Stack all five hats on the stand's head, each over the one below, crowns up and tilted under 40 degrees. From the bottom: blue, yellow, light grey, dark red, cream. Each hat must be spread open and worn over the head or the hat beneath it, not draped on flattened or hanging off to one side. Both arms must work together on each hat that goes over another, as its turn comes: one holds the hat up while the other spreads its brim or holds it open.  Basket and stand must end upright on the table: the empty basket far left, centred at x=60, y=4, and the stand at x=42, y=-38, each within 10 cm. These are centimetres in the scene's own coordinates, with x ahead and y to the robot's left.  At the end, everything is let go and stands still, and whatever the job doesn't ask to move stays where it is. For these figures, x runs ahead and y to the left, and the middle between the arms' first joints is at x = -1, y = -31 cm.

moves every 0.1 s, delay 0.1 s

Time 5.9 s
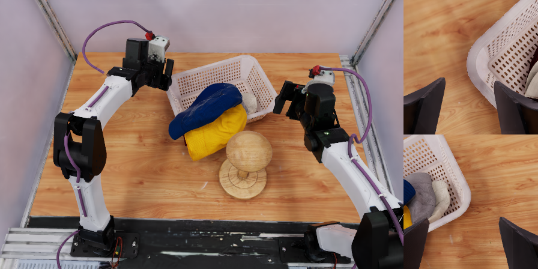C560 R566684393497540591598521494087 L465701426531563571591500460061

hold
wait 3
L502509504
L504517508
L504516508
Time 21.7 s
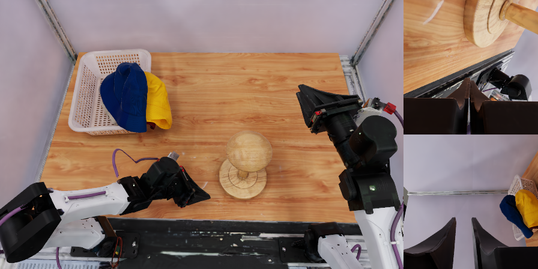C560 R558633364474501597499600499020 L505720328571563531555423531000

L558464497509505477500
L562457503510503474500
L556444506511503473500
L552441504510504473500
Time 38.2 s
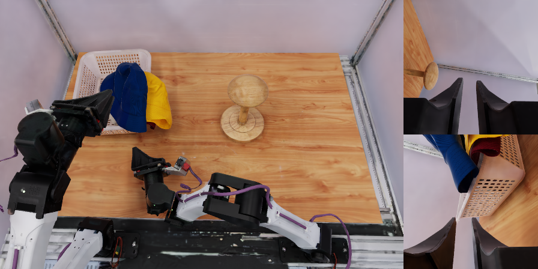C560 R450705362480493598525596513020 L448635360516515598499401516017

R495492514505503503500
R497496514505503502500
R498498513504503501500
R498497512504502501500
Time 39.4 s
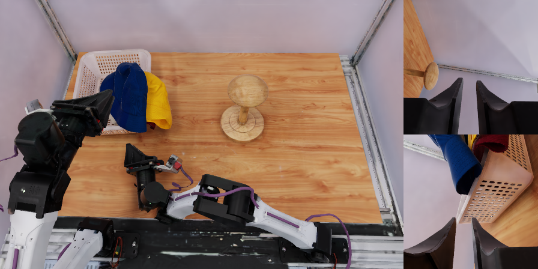C560 R445706366483486598526595518020 L448635360516516598499401516017

R503495506
R502497504
hold
R498500499
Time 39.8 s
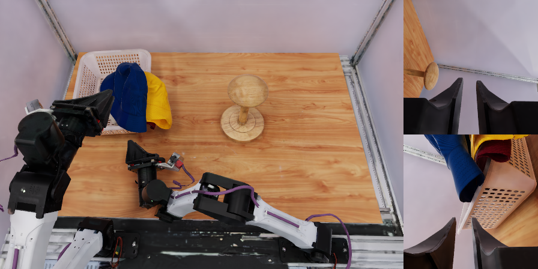C560 R446704368485484598524595519020 L448635360516516598499401516017

R497501498
R497501498
R498500498
R498500498
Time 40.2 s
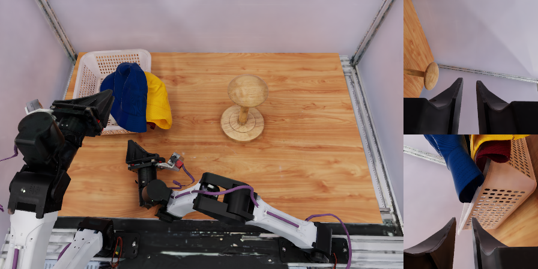C560 R446704368485484598524595519020 L448635360516516598499401516017

R498500498
R498500498
R498500498
hold
R503495507499498506500
R506492514498497511500
R506492513498497512500
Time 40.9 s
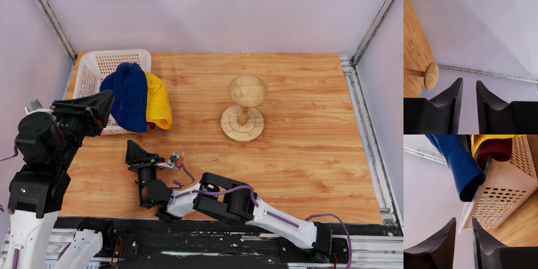C560 R445704368484484597521596520020 L448635360516516598499401516017

R508491518497498510500
R508488518498499509500
R506487516498499508500
R505485512499499507500
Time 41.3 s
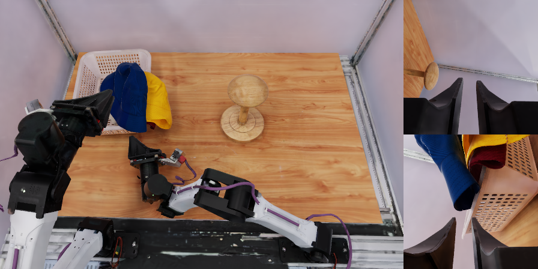C560 R447705373483484597514597518020 L448635360516516598499401516017

R504483511499500506500
R503482511499500505500
R503481512499500505500
R503479513500500505500
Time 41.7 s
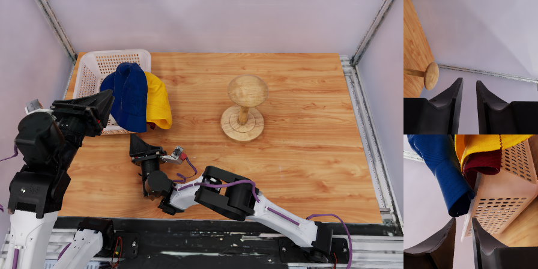C560 R447706375483485597514598517020 L448635360516516598499401516017

R503477514500501506500
R503475511501501506485
R502475508501501507485
R502477505500500506491
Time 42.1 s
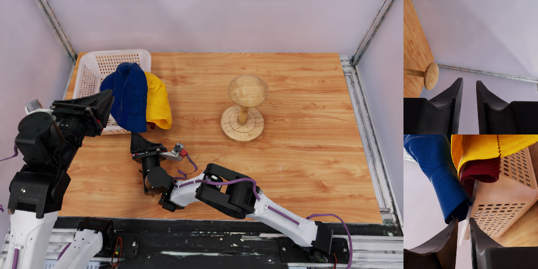C560 R447705377483486597514598517001 L448635360516516598499401516017

R503478504500501506500
R503479504500501506505
R504478505500501506505
R504478504501501506505
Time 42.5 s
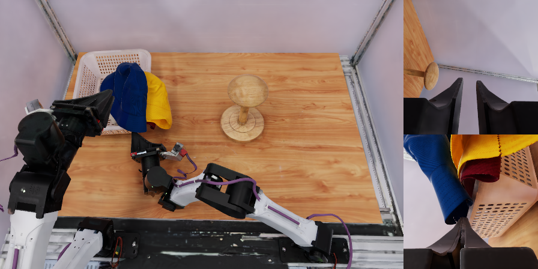C560 R446706377482486597513598517000 L448635360516516598499401516017

R503480504501501505505
R503486503501501503500
R501495501
hold
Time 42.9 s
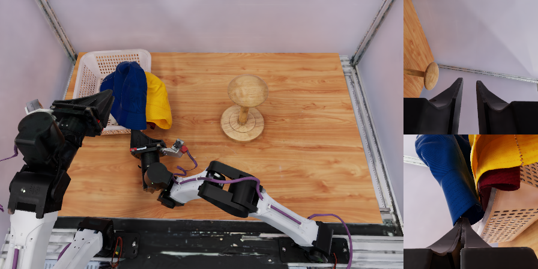C560 R447700378483484597509598517001 L448635360516516598499401516017

hold
hold
R501492499498500500500
R502484498
R503475497496500499500
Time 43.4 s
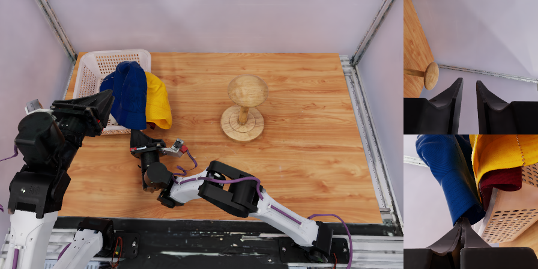C560 R447699378483485597509598517001 L448635360516516598499401516017

R505470496495501499500
R506475496494501497500
R506484495493501496500
R504502495494500494500
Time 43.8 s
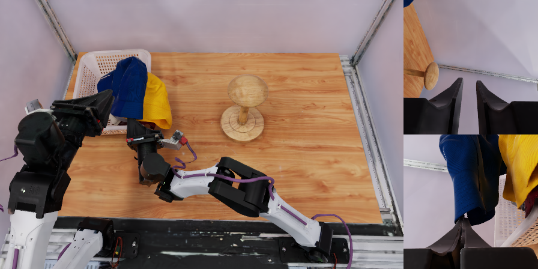C560 R448683379484486598504599515001 L448635360516516598499401516017

R502516495495500493500
R501523496496500493500
R501525496496500493500
R501522496497501494500
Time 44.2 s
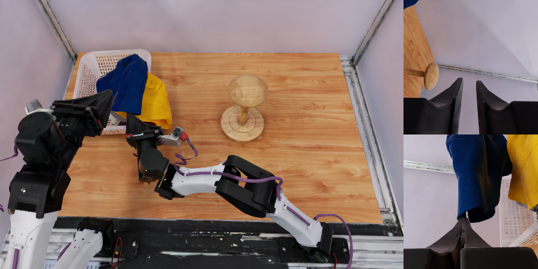C560 R448681378484488598505599513001 L448635360516516598499401516017

R501520496497501495500
R501515496498501496500
R501511498499500497500
R500507499
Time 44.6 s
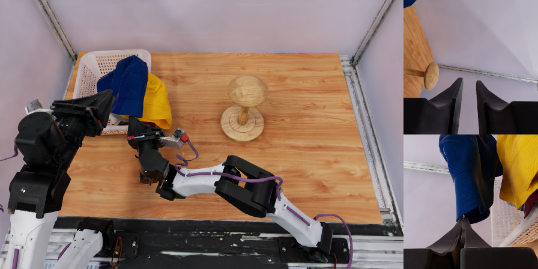C560 R449685378484491598509599511001 L448635360516516598499401516017

R499504499
hold
hold
hold
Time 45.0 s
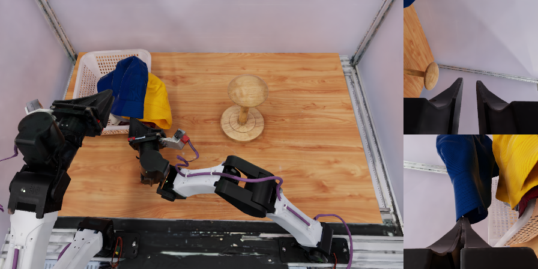C560 R449686378484491598510599510001 L448635360516516598499401516017

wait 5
R498511501502500500500
R496522503503500501500
R495532504504500501500
R494540506505500500500
R496534505505500501500
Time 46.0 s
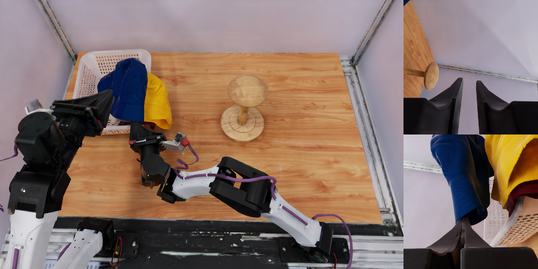C560 R449693379485490598510599512001 L448635360516516598499401516017

R497522504506499503500
R499510498505499504500
R500505494505499504500
R501502489504499503500
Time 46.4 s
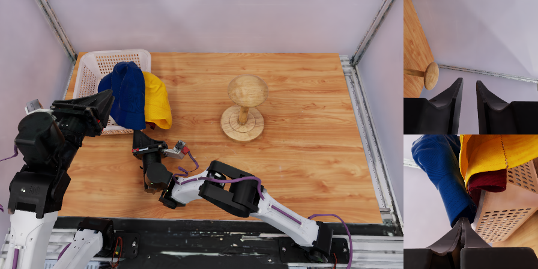C560 R449703379485487598511598514001 L448635360516516598499401516017

R502504487503499501500
R501508485
R502512486
R501506488500500498521
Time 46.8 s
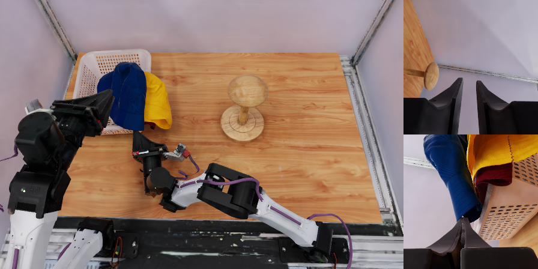C560 R449701375484484597507598518001 L448635360516516598499401516017

R501500490499501498521
R502500494499501498515
R502500497
R503499499
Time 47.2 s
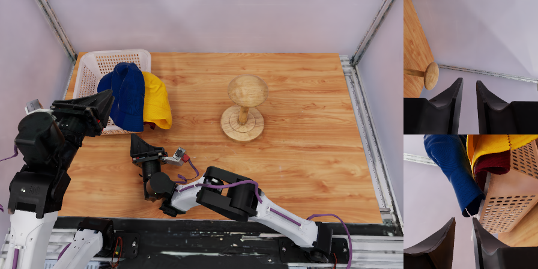C560 R448702372483484597508598517022 L448635360516516598499401516017

R503497501
R503497501
R503497501
R503497501
R502495501
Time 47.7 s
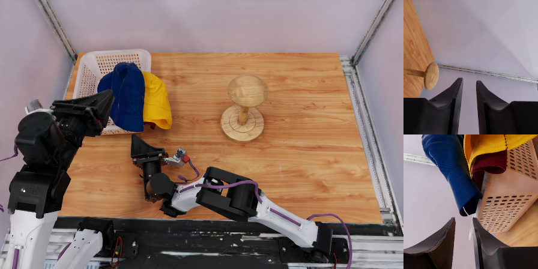C560 R449703372483485597509598517022 L448635360516516598499401516017

R501494501
R500493501
R500494501
R500497501
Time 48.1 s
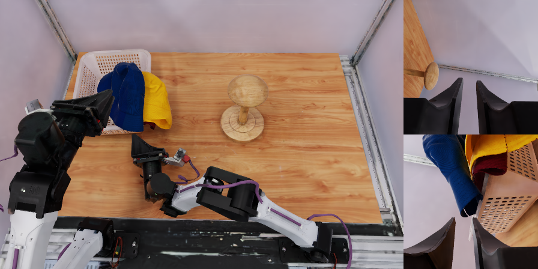C560 R449702372484485597509598517022 L448635360516516598499401516017

hold
R500502500
R500502500
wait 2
R496501504505500501500
R492500508511500502500
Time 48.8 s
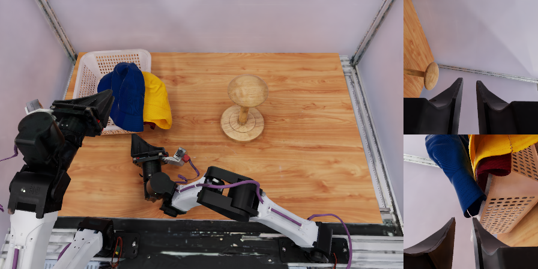C560 R449701372484485597509598517022 L448635360516516598499401516017

R490498512512500503500
R490504512511499502500
R495511513508499499500
R497507513506499499500
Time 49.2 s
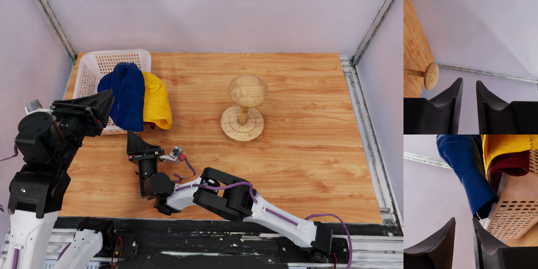C560 R446699374485476596507597525022 L448635360516516598499401516017

R496505513504498500500
R496506512503498500500
R495509512503498499500
R495510511502498499500
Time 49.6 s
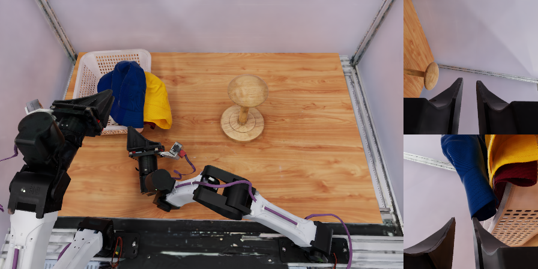C560 R446696376486474596506596527022 L448635360516516598499401516017

R495512510502498499500
R495516507501497497500
R494517505501497497500
R494517504501497497500
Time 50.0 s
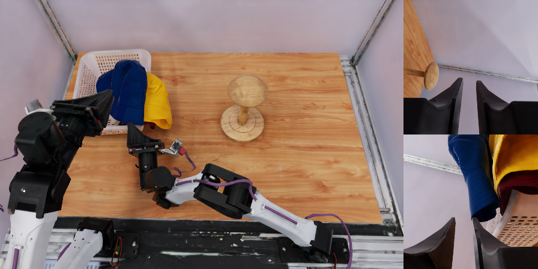C560 R446695378487473595506596528022 L448635360516516598499401516017

R495517504501497498500
R495517504501498498500
R496515504
R496511503
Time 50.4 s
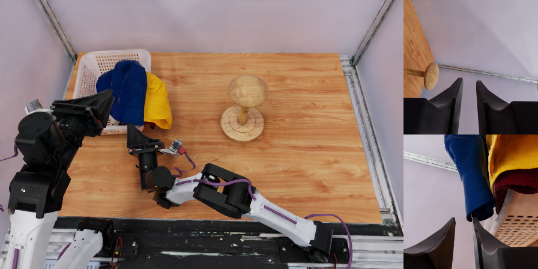C560 R446698378485473595507596528022 L448635360516516598499401516017

R498504500
R498497499
R499495499
R500496499
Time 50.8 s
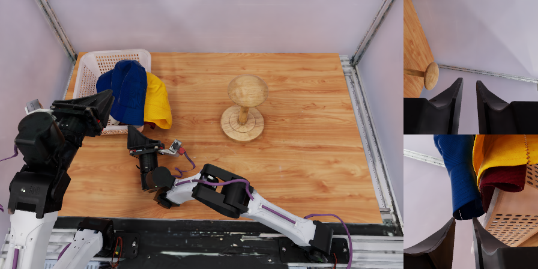C560 R445700379484473595508595529022 L448635360516516598499401516017

R500497499
hold
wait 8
R499501500498498507500
R496503500496496513500
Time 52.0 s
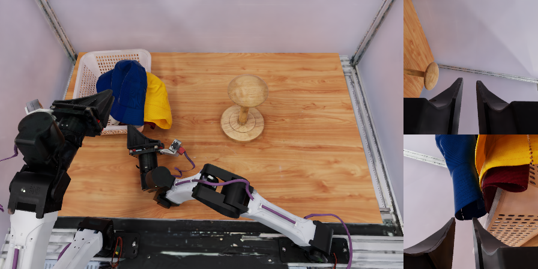C560 R445700379484473595507596529022 L448635360516516598499401516017

R496504500495496514500
R494508500493495516500
R493514501492495517500
R494516502492496515500
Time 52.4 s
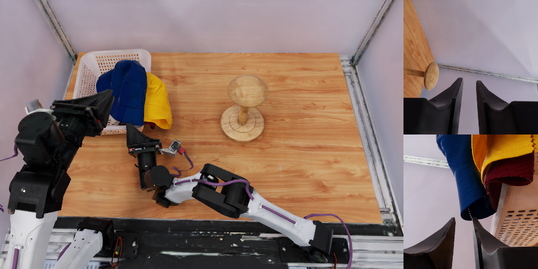C560 R444698379484474595489596525022 L448635360516516598499401516017

R496515502494498510500
R498516501495500504500
R499515501497501500500
R500513500497501499500
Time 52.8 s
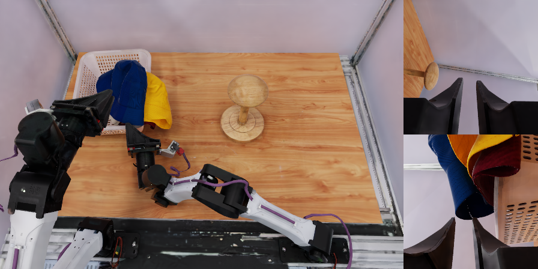C560 R443699380484475596479595521022 L448635360516516598499401516017

R500513500
R500512500498501498500
R500510499
R500508499
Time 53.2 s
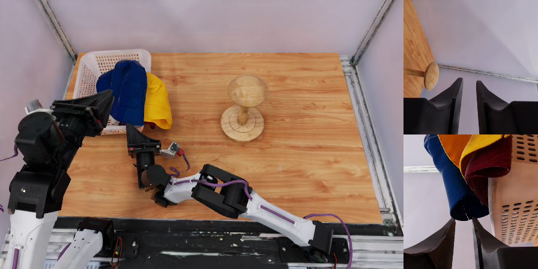C560 R443701380485477596479596520022 L448635360516516598499401516017

R500504499
hold
hold
R501499500500500499512
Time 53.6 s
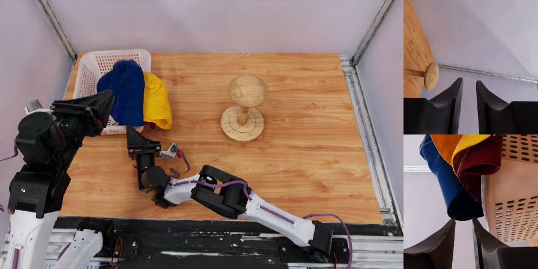C560 R443702380484477596480596520022 L448635360516516598499401516017

R501498499500500499512
R501497498500500499509
R501496497
R501494502
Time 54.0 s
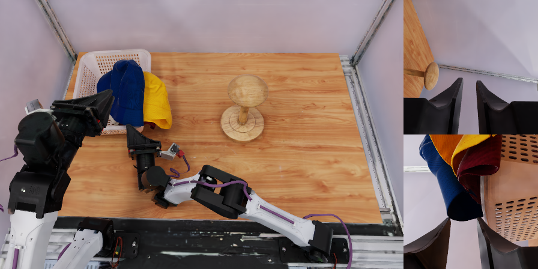C560 R443702380485477596480596519033 L448635360516516598499401516017

R500493505
R499492508
R500491507
R499488508
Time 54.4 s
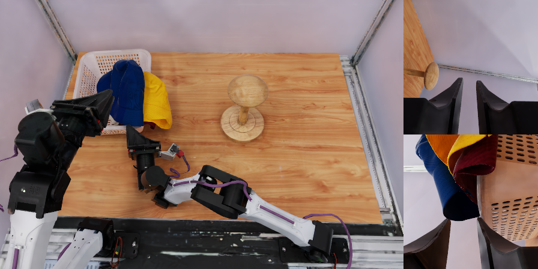C560 R443703380484479596482597518033 L448635360516516598499401516017

R498486510
R498486513
R498485515
R500486513502499502500
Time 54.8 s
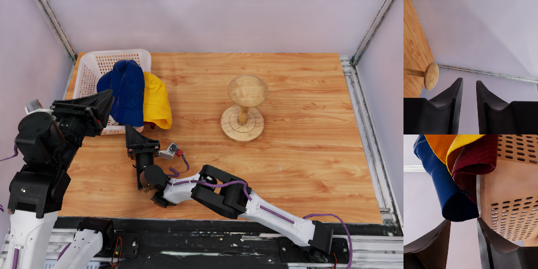C560 R442703381485479597482597518033 L448635360516516598499401516017

R500488511502499502500
R500490509
R500491507
R500491507502498502500
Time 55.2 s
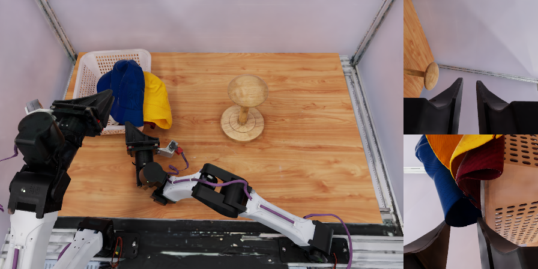C560 R442702382485479597482597518033 L448635360516516598499401516017

R500491506502498502500
R500492506
R500493504
R500495502
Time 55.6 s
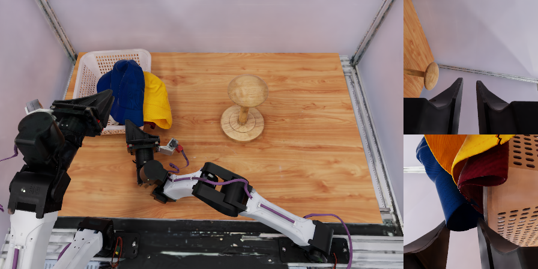C560 R442700384484478596481596519033 L448635360516516598499401516017

R499496499
R499497499
R500498499
R500498499
